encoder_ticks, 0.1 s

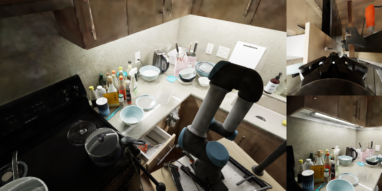R joints -247 -58 146 -108 -69 7, 226 35 -57, -2 95 -32, -100 -2 -1, 1. Camera -192 521 920, 69 -33 -65, -43 -90 0
-761,1389,3707,824,1260,2126,1

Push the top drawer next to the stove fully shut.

-771,1481,3690,789,1287,2119,0
